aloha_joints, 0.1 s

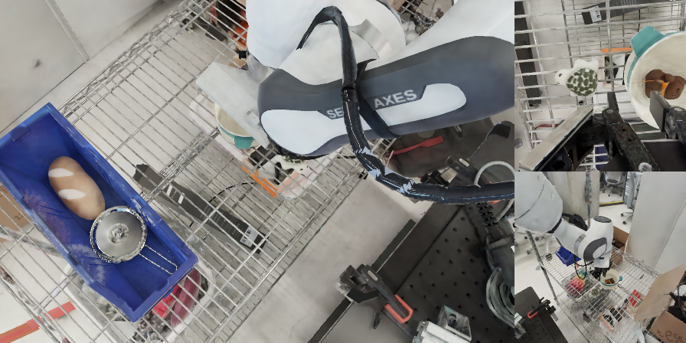R joints 4 36 2 -108 -3 145 97, 641 67 103, 3 -1 -100, 100 1 3, 37. Camera 417 325 748, 25 -24 -94, -70 -71 0
[0.074, 0.625, 0.035, -1.881, -0.052, 2.527, 1.699, 0.42]

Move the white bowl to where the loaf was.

[0.068, 0.627, 0.038, -1.881, -0.050, 2.545, 1.685, 0.42]
